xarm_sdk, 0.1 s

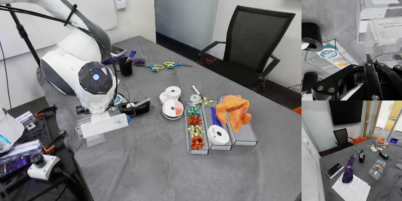R 343 -204 162, 2 63 -77, -97 20 13, 3. Camera 267 -737 620, 40 64 -66, 82 -57 -7
arm.set_servo_cartesian([342.7, -204.1, 162.0, 170.1, 38.2, -107.8])
arm.set_gripper_position(28)

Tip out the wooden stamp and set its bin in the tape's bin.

arm.set_servo_cartesian([343.1, -204.0, 160.5, 170.0, 38.6, -107.7])
arm.set_gripper_position(0)
